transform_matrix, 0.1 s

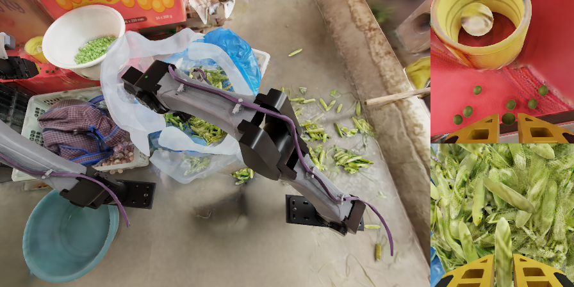R 306 114 242, 49 -15 -86, -65 -72 -25, 10. L 396 694 270, 66 4 -75, 6 -100 0, 10. Camera 25 -16 737, 28 7 -96, 9 -99 -5
right matrix: 0.579 -0.649 0.493 0.306 -0.677 -0.720 -0.153 0.114 0.454 -0.246 -0.856 0.242; gripper: 0.010
left matrix: 0.748 0.064 0.660 0.396 0.050 -0.998 0.039 0.694 0.661 0.004 -0.750 0.270; gripper: 0.010

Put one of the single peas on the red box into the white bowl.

right matrix: 0.580 -0.647 0.495 0.306 -0.678 -0.720 -0.148 0.113 0.452 -0.249 -0.856 0.246; gripper: 0.008
left matrix: 0.750 0.064 0.658 0.396 0.054 -0.998 0.034 0.693 0.659 0.010 -0.752 0.267; gripper: 0.008
